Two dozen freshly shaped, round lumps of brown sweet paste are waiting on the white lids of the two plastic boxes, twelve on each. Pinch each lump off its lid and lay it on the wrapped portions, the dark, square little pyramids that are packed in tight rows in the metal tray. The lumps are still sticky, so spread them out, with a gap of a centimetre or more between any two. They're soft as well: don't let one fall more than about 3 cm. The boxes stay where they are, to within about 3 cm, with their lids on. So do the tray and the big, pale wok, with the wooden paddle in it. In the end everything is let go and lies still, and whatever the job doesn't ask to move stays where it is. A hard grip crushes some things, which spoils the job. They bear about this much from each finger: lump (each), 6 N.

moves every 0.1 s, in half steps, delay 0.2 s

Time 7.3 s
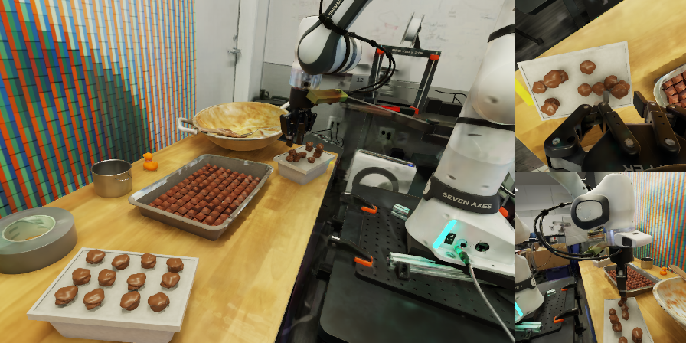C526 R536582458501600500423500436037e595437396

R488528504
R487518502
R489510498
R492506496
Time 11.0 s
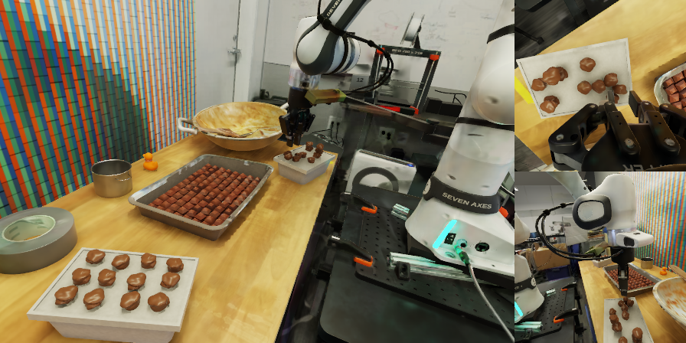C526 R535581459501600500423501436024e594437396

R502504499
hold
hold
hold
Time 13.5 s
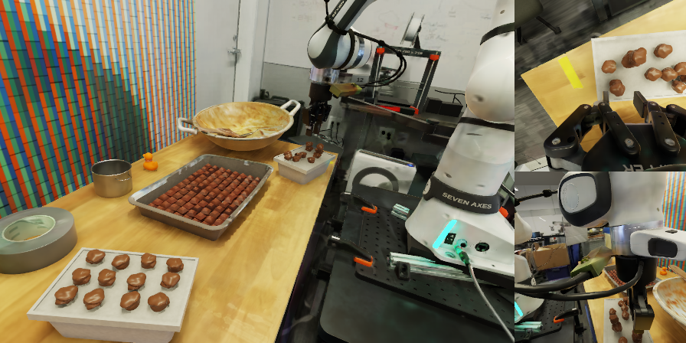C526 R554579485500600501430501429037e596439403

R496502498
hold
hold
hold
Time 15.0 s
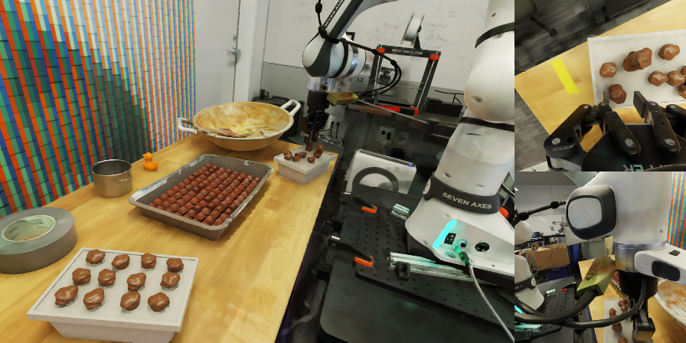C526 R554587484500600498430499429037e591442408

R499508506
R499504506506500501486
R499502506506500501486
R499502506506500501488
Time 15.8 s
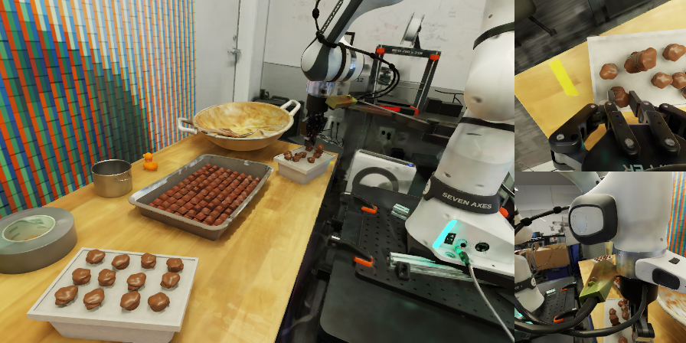C526 R553589484501600498430499429023e590443409

R503504500
R503504498
R502502496
R502500496
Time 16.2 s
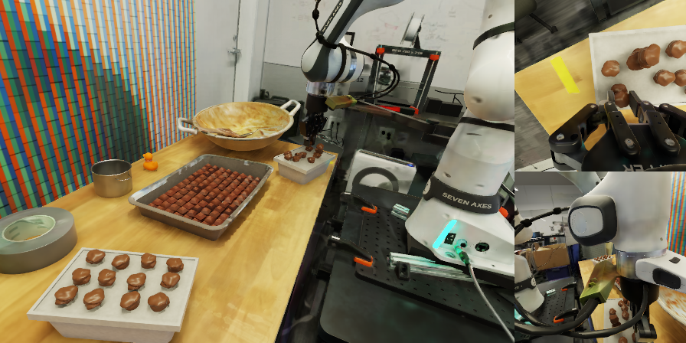C526 R553589485500600500430500429023e590443410

R502492493
R506484491
R506472491
R506460491
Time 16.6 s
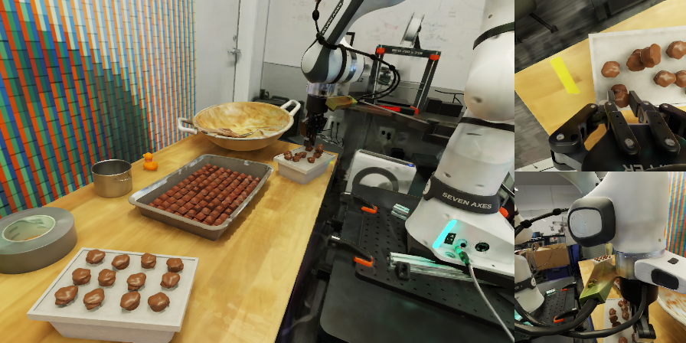C526 R553589485500600500430500429023e590443409

R504458495
R502458499
R504466495
R505474494
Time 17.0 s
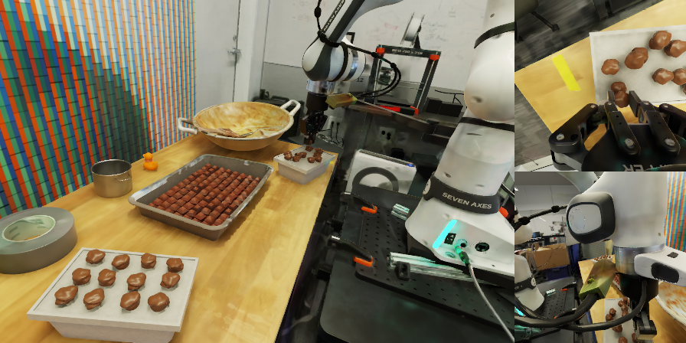C526 R553587485500600502430501428023e591442408

R507480492
R507484492
R507484492
R507484492
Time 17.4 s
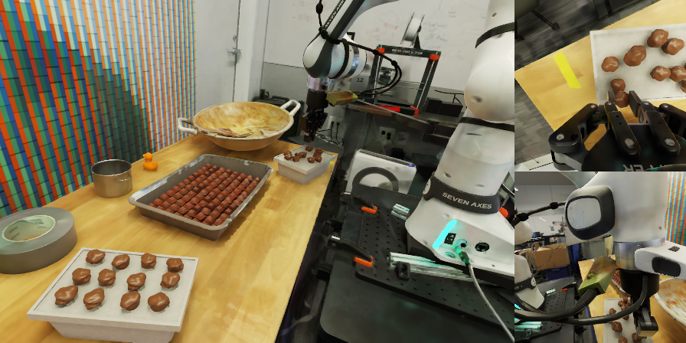C526 R553585486499600502430501428023e592441407

R505484494
R503486498
R500492500
hold
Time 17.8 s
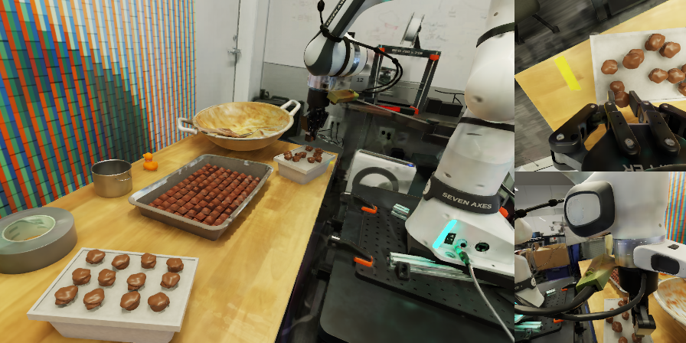C526 R553584485500600500430500429023e592441407

hold
R498504501
R498504501
R500504503
R501504502
R501504502
R501504502
R501504502
R501504502
R500504503
R500504503
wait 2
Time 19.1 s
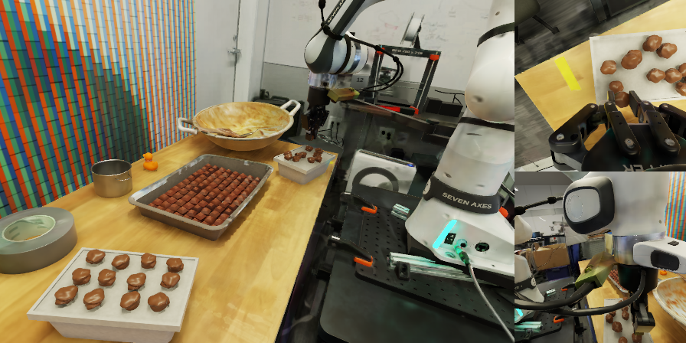C526 R554583484500600500430500429023e593440406

R498500504
R498498504
R498498504
R500482500
R501464494
R484430482
R465398466
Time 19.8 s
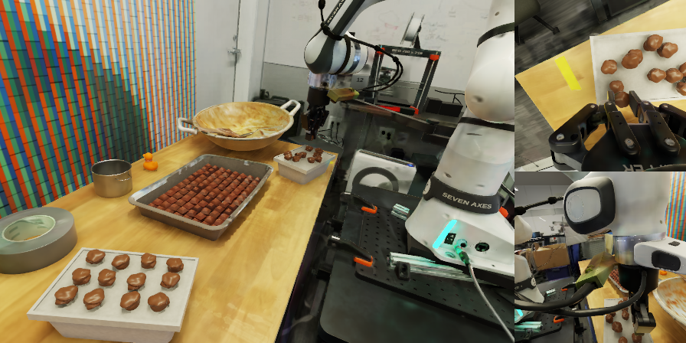C526 R553583485501600500430501429023e593440405

R417408439
R381432417
R357464399
R350486392
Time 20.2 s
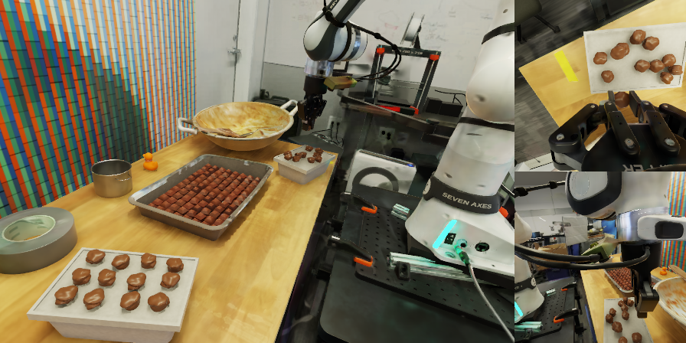C526 R547573482501600501430501429023e596438401

R354496394
R356498400
R355502406
R353504410
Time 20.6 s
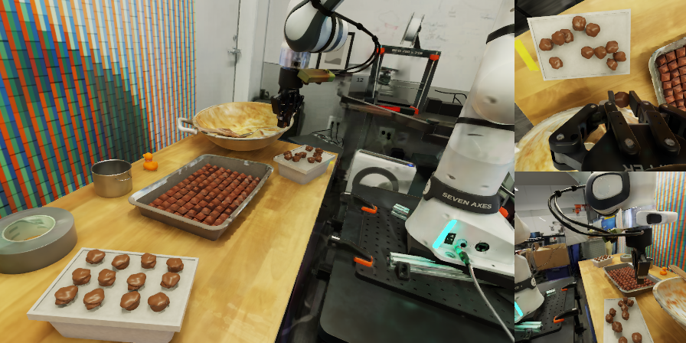C526 R523570467499600501430500428023e593438397

R351504411
R351506411
R349506411
R347506412
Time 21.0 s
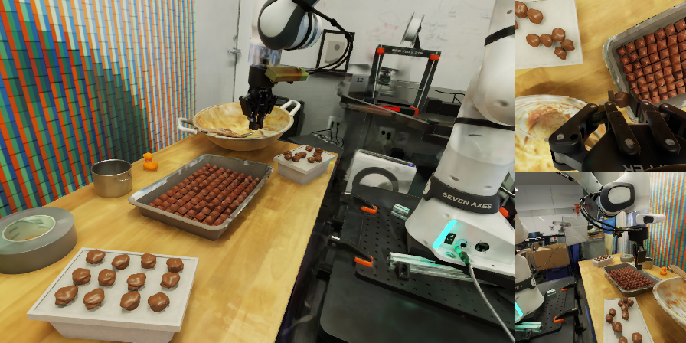C526 R501569452499600501430500428023e585440396

R348522414
R352538416
R370582432
R387620449
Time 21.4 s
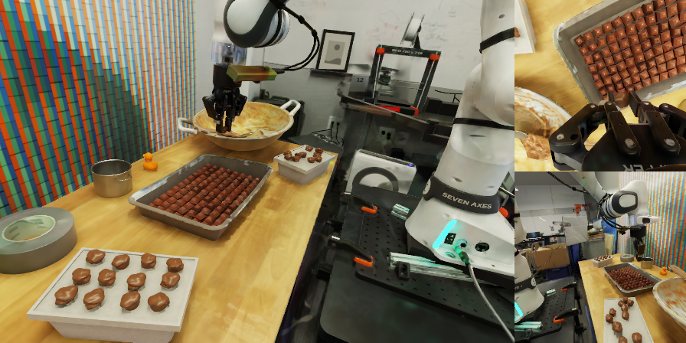C526 R479570438499600501430500428023e574445396

R420640470
R442646486
R460626497
R473602500
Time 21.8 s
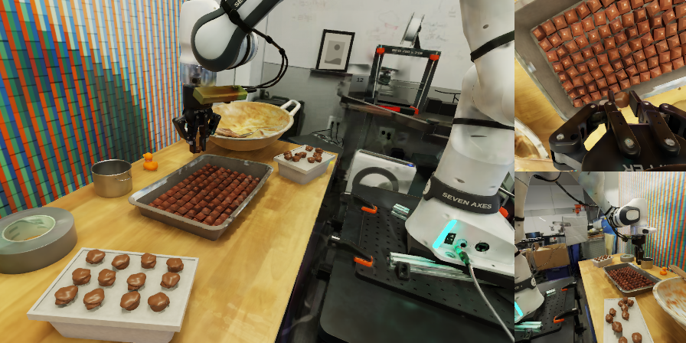C526 R465585429501600500430501428023e560456397

R484566499
R492540496
R495516496
R495504496
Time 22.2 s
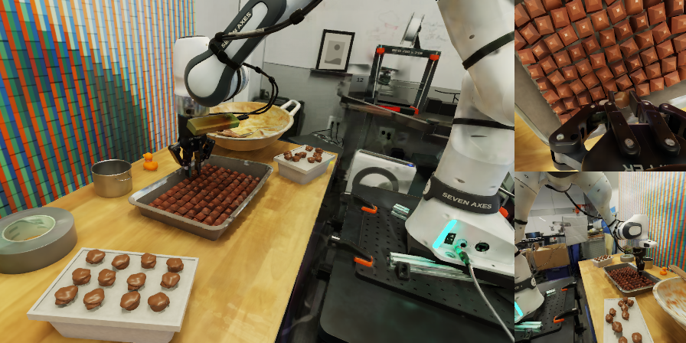C526 R463601429502600500430501429023e552465400

R493498498
R495498496
R495498496
R495498496
R496498495
R496498495
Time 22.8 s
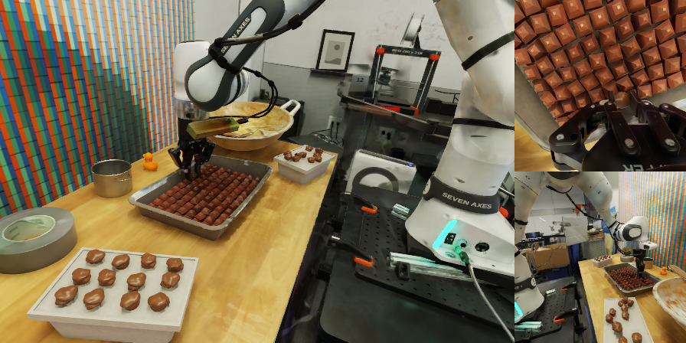C526 R462603429501600500430501429023e551466400

R499500496
hold
hold
hold
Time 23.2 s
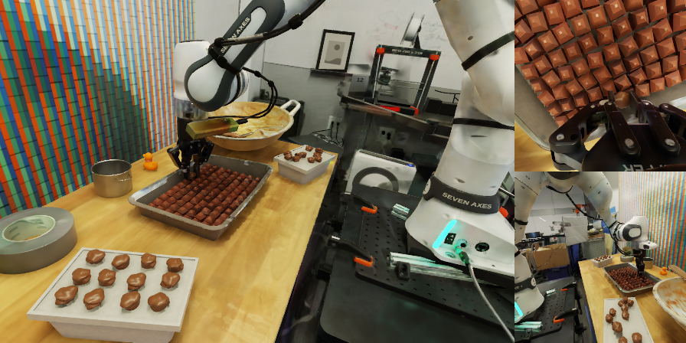C526 R462603429501600500430501429023e551466400

hold
R503500500500500500514
R503500500500500500514
R503500500500500500512
hold
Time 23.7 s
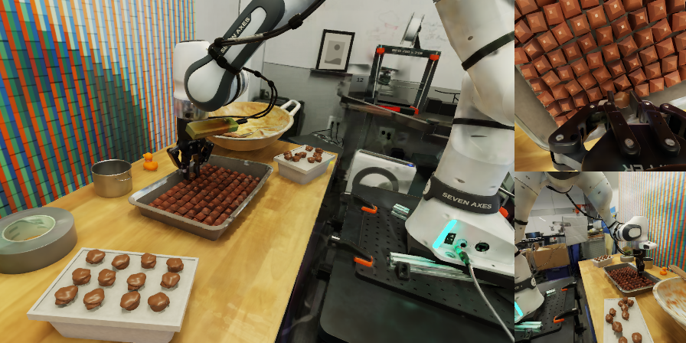C526 R462603428500600500430501429029e551466400

hold
hold
hold
hold
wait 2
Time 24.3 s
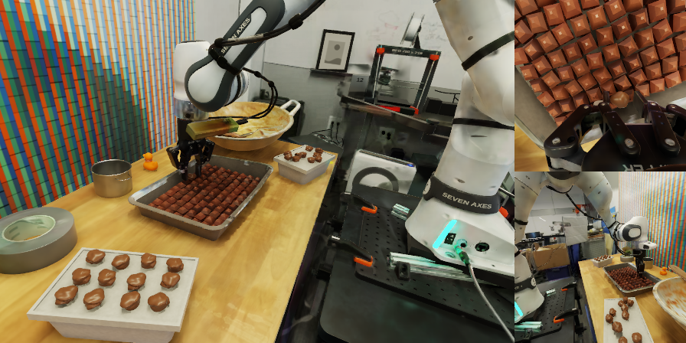C526 R462603428500600500430501429037e551466400

hold
R506478498
R511456494
R516406498
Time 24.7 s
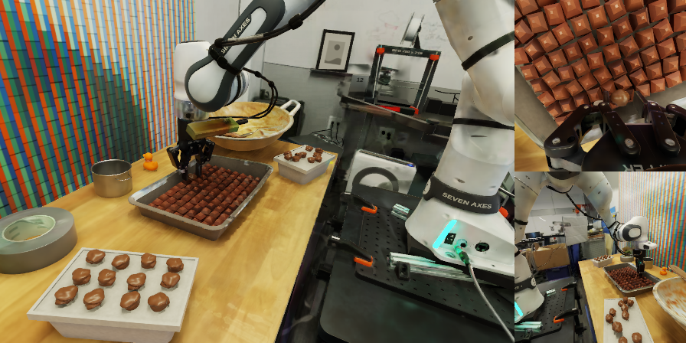C526 R462603429500600500430501429037e552465400

R523362500
R551332515
R576318525
R615358551
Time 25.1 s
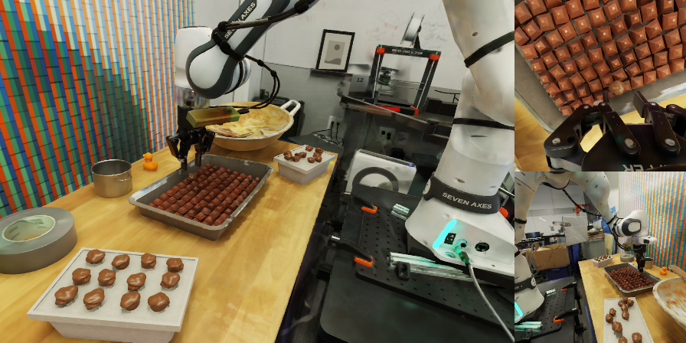C526 R461592430498600501430500429037e556460399

R647402570496496495500
R671450582496496495500
R683482585496496495500
R684494582495496496500
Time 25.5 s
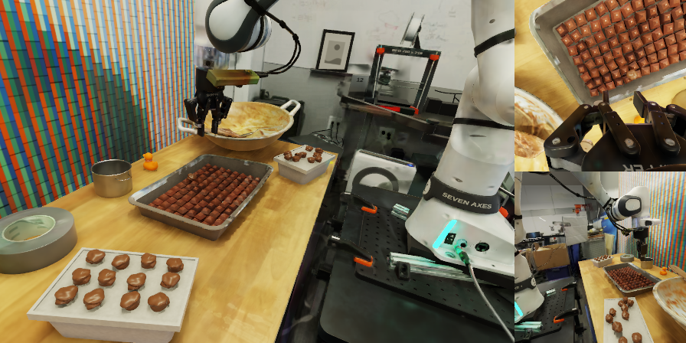C526 R474572439499600502429501430037e570448398

R677494580
R671490579495496504500
R666488578496498505500
R663486578496498505500
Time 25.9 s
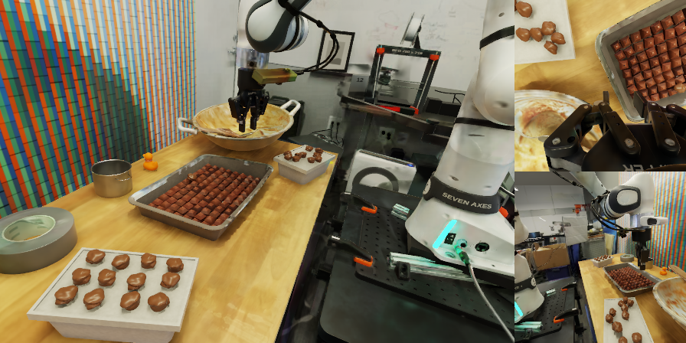C526 R501572455503600502429503429037e582442398

R661486579498498507500
R657488580498496507500
R655490581498496507500
R637510573498496507500
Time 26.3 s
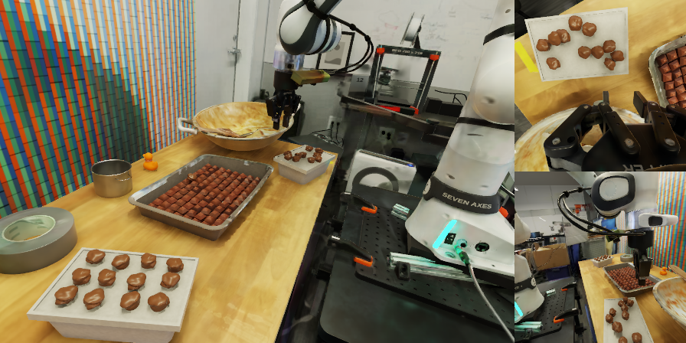C526 R527571470503600502429504430037e592438398

R617530567498498507500
R573552548498498507500
R539568536496496505500
R512566519498496504500
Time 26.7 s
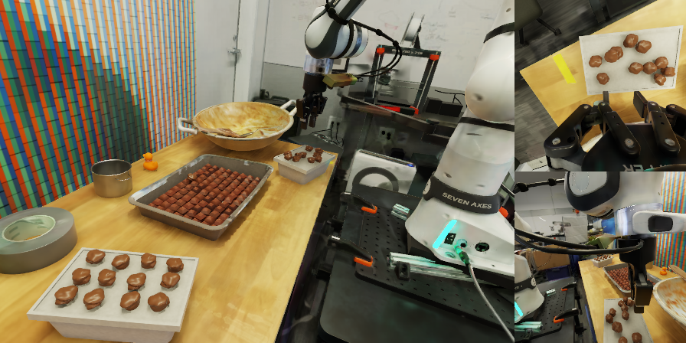C526 R550573482502600501429503430037e598438400

R499558508
R492536506
R489518506
R488504507
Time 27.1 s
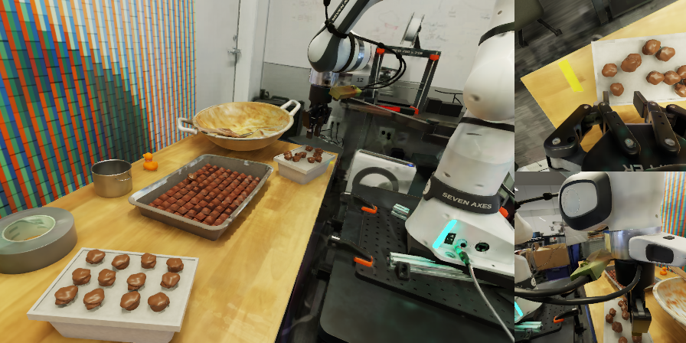C526 R555582484502600501429502429037e595439404

R488500507
R488498507
R488498507
R489498506
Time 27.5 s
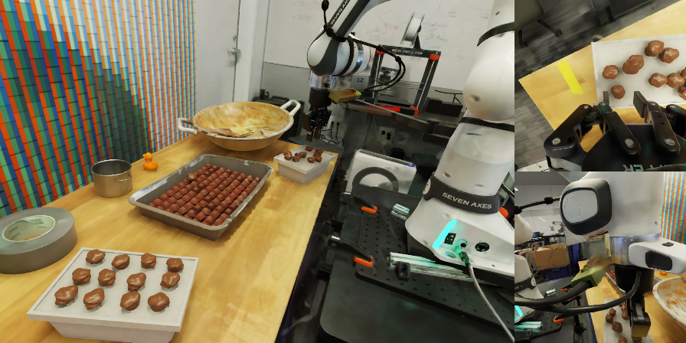C526 R555583484502600501429502429037e594440406

R492500506
R495500506
R496500505
R499502506
